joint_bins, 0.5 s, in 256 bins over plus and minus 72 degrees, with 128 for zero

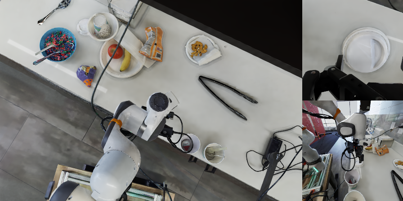R joints -4 -5 -14 -146 -1 143 -19, 433 -134 56, 1 0 -100, -3 100 0, 88. Camera 230 -147 1392, 19 4 -98, 23 -97 1

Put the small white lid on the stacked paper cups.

129 128 127 128 128 128 128 255
